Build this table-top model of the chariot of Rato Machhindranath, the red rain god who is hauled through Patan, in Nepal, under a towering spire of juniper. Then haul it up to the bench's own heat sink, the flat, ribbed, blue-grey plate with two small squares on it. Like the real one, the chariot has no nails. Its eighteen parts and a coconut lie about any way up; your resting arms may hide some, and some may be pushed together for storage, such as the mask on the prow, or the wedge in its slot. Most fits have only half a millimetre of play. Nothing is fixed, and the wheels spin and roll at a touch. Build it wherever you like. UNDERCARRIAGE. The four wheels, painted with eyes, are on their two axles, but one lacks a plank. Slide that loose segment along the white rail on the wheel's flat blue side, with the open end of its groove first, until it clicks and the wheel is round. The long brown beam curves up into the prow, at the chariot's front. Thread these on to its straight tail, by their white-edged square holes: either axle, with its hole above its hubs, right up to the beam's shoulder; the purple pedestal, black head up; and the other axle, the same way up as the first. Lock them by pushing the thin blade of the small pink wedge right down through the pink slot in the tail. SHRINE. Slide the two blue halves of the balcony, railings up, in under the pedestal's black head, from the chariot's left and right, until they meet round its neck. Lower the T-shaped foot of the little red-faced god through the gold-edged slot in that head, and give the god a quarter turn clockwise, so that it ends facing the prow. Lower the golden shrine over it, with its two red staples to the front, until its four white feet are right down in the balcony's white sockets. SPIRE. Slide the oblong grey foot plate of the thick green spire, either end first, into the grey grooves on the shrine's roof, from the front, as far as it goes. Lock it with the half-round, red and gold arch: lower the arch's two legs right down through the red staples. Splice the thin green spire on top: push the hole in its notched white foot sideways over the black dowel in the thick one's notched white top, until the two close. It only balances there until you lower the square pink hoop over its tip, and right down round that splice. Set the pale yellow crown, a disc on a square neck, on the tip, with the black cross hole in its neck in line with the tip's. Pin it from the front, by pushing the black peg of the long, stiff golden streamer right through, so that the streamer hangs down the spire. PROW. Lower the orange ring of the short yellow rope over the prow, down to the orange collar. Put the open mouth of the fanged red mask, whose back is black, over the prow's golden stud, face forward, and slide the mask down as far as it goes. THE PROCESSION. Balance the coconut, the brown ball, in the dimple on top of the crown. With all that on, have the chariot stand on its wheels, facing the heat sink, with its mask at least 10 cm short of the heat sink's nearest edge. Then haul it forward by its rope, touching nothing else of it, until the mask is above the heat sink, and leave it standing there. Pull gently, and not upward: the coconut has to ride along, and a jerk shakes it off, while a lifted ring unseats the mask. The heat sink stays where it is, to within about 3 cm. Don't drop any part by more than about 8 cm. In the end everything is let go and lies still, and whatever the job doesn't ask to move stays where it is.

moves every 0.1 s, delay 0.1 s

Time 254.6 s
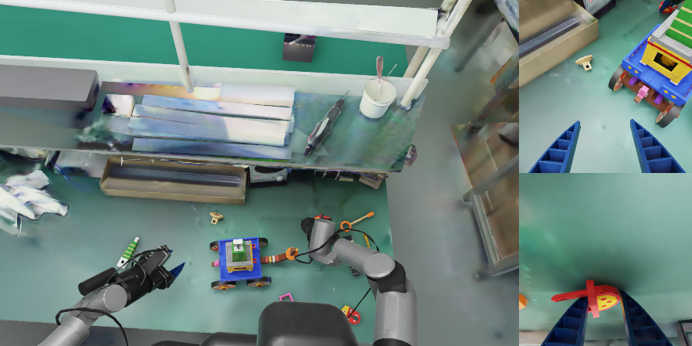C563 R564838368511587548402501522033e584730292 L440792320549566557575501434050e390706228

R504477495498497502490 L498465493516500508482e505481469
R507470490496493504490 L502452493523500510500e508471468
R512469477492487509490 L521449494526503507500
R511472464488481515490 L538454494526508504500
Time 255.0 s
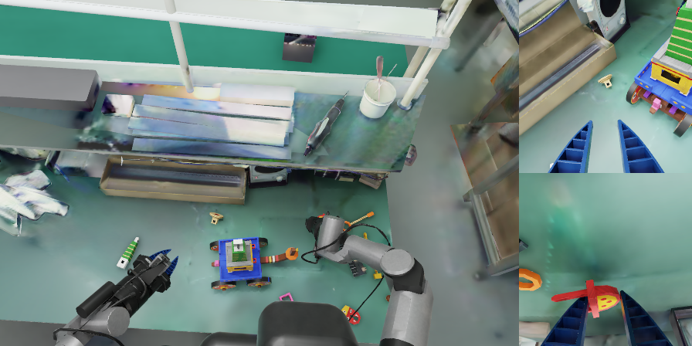C563 R565827363500591542401495511033e596721291 L443773318542551575572531438027e391698220

R510475452486479517490e552466475 L552464494523512500500e499507502
R505480456488482514490e538481475 L560472494520515498500e495517514
R497484464490485513490e527493479 L540489493510511499500
R490482456489483514490e525499477 L540493493509511498500
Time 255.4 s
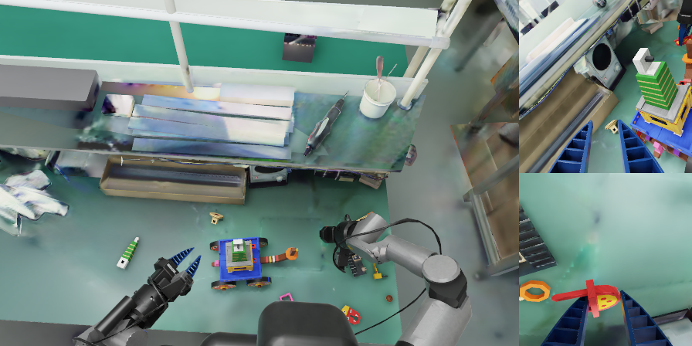C563 R567821348477594524403479490033e611711285 L461762317554532578562547438027e392702219

R484480445486481516490 L555495489512516499500e502546503
R477481442486481516490 L568501484512520499500e505555508
R474482445487482515490 L566505484511519499500
R469483445487482514490 L565515480509520501500
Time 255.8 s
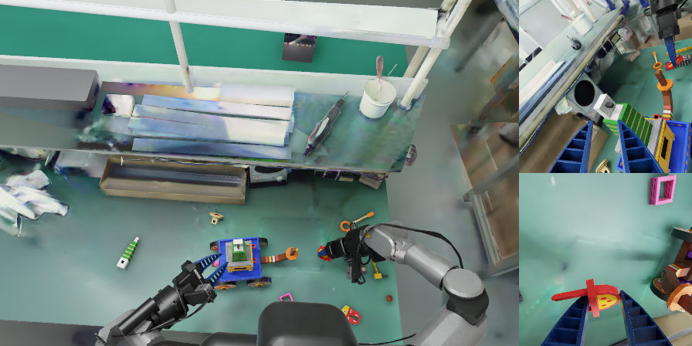C563 R560813326454589497416455471033e618712278 L483762312571520567548557433027e393717223

R467483447488483513490 L563521478508521502500
R465485451489484512490 L559530478507521504500
R465487454490486511490e494518500 L556535479506521506500e517536544
R473491467493490508490e495516500 L551543481505520508500e522533545
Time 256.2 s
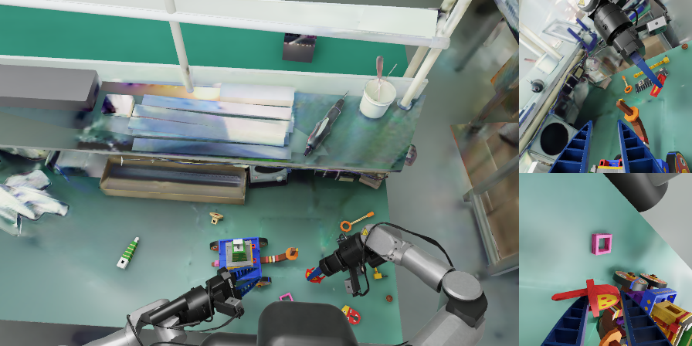C563 R547806306443577470433436462033e618715278 L508772304587518546525565428027e396732240

R480494478495493506490 L548548484507519509500
R490497489497496503490 L541552488506517510500
R497500496 L535552492505515510500
L523541497504510508500
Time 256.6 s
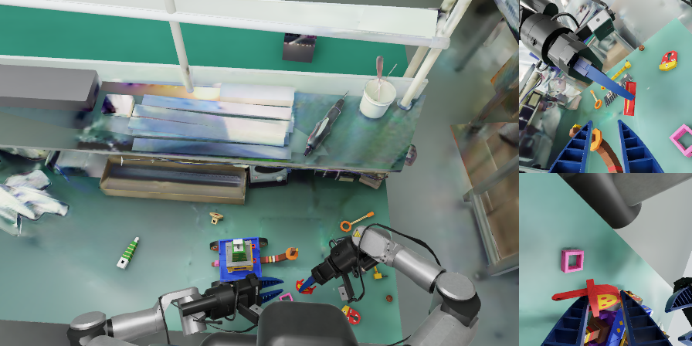C563 R541804298441571461441429461033e616719278 L525792298593527525498571430027e405742258

L515528499503507505500
L507514500502503503500
L503504500
hold
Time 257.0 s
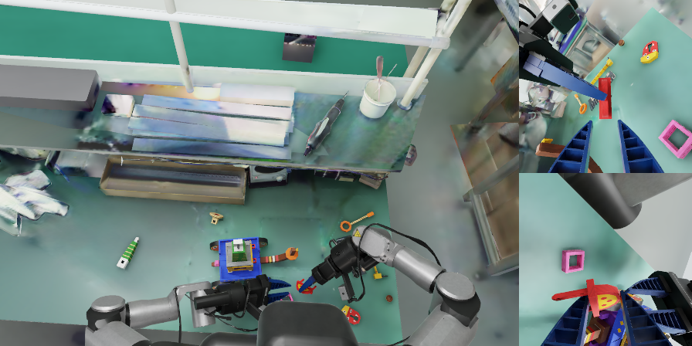C563 R541804298441571461441429461033e616719278 L530802298592533519488573433027e411746266

hold
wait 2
L507502499500501500508
L513504499500501500508
L519506501500500500505
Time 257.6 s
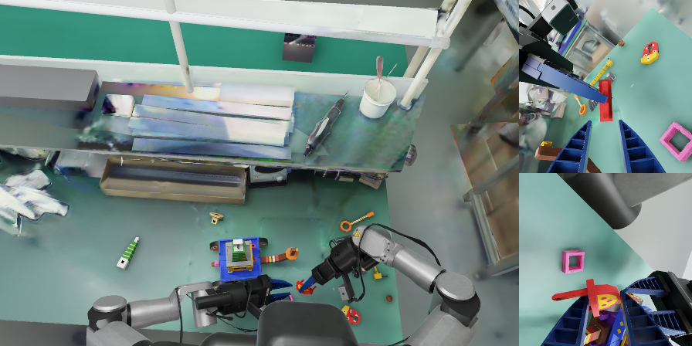C563 R541804298441571461441429461033e616719278 L532802298593533519488573433031e413747267

L521508502
L518506503
L513505502
L506502502
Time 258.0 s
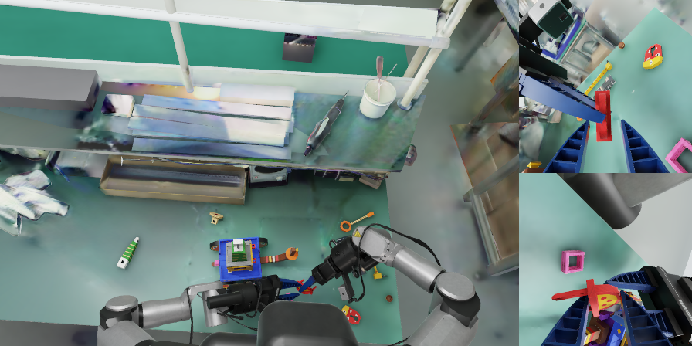C563 R541804298441571461441429461033e616719278 L540805298593533519488573433034e418751267

L502501501
hold
hold
L500500501500501500466
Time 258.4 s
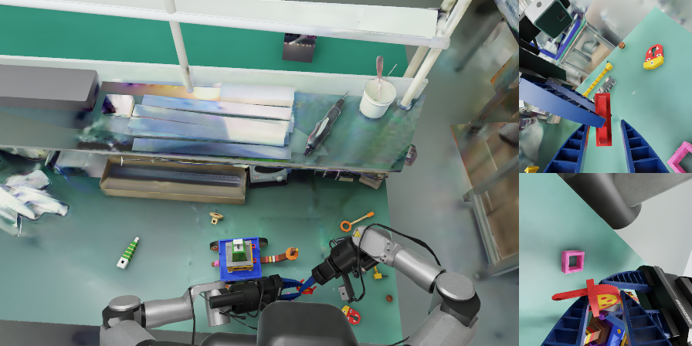C563 R541804298441571461441429461033e616719278 L541805299593533519488573433034e419752268

L500500501500501500466
L499500501500500500479
L499501500499500500494
L499501500500500500494
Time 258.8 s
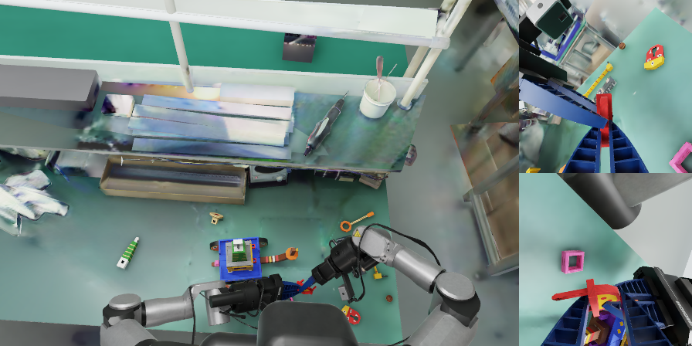C563 R541804298441571460441429461033e616719278 L541805299593533518488573433007e419752268

L499501500500500500494
hold
hold
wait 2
R500500500501500500516
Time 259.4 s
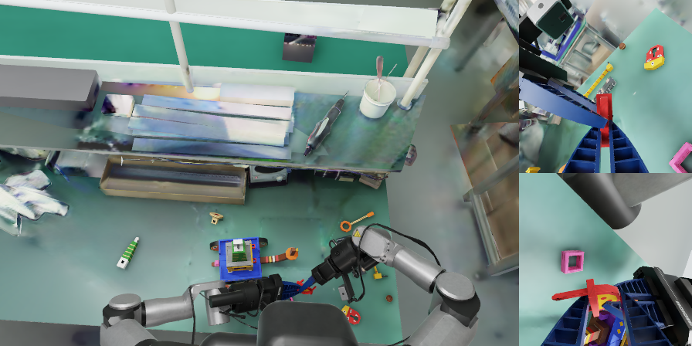C563 R541804298441571460441429461033e616719278 L541805299593532518488573433008e419752268

R500500500501500500516
R500500500500500500512
L502498499
L502498499
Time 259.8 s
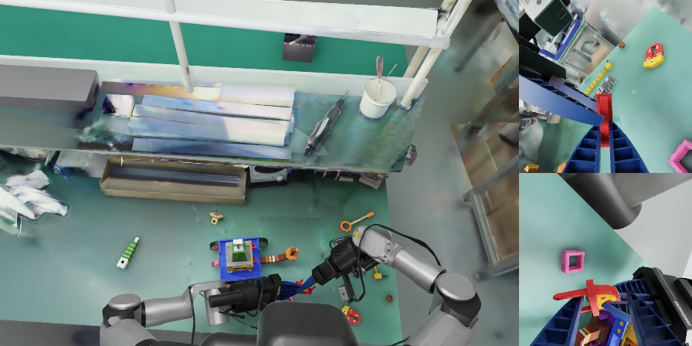C563 R541804298441571461441429461047e616719278 L540805299593533518487573433008e419752268

L501498500
L501499500
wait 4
R503496502
R507491504
R513483513501502500500
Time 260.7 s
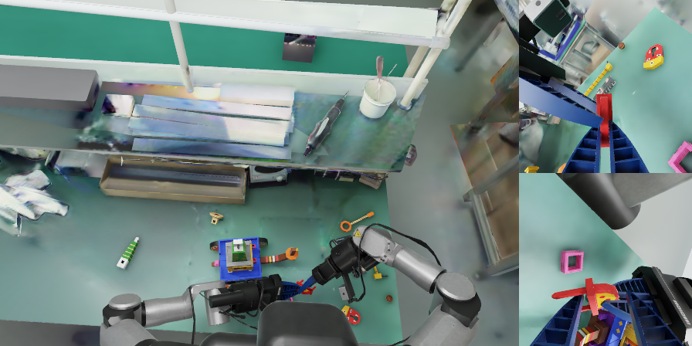C563 R541803298441570460441429461047e617719278 L541805299593533518488573433008e419752268

R517477521502504500500
R512474537504511500500 L498494502495499501494
R505473549505517501500 L495488504490497503494
R499474558507521502500 L489476507482494505494
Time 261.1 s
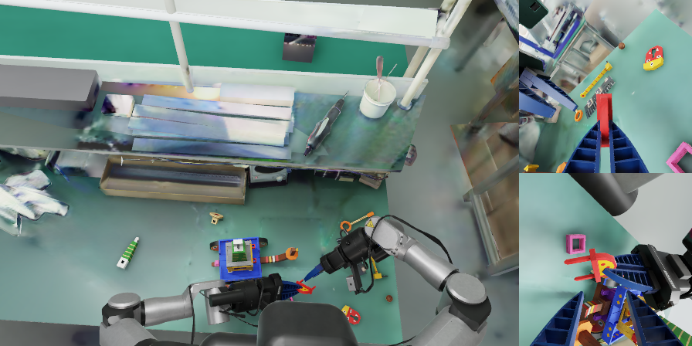C563 R545792311436571472437430467047e619714277 L540803299592536518488567427008e418749270

R497476561508522502500 L485468510474491507494
R497481546506517501500e503499497 L483464513472488509494
R498487531504511501500e502502497 L482465514471486510494e490463524
R498494514502505501500 L482468514472483510494e494465524
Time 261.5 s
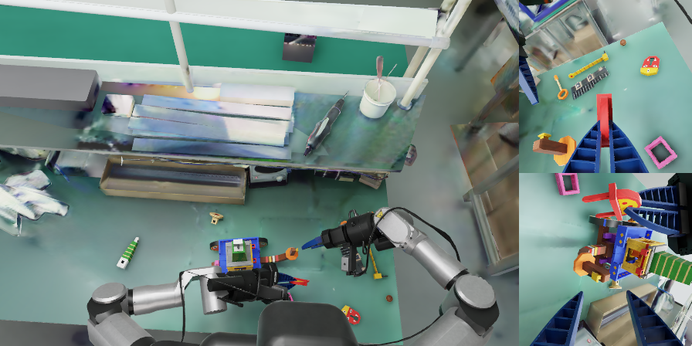C563 R544785329430571493432431477047e620711276 L534793303585551515496535406008e413741275

R499499504 L481471515475483512494
L482474513476480512494
L481475515479477513494
L481479514481475513494
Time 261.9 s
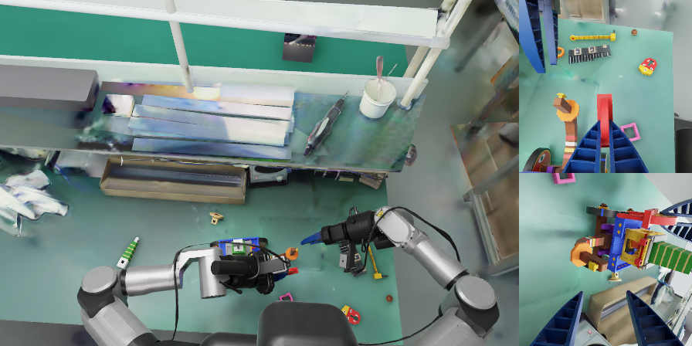C563 R543784331429571496432430478047e620712276 L525782308571569514522497403008e413729284

L483481514483474513494
L483486514487472513494
L483488514490470512494
L483492513494469511494
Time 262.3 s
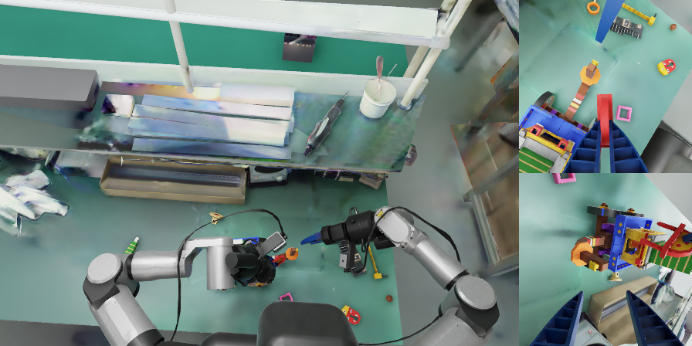C563 R543784332430571496431431478047e620712276 L517777314549585520562482424008e419724292

L483495513496468511494
L483500512500468510494
L483503513503467508494
L484507511506468506494
